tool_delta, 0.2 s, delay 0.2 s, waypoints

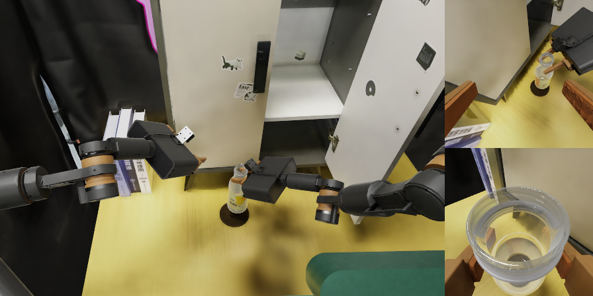R 59 711 585, -73 48 49, 56 1 83, 40. L -68 557 540, 51 61 60, 65 19 -74, 72. Camera 927, 1 72 70, 100 -1 0

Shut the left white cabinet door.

R481495515501500500494 L500500501500500501500
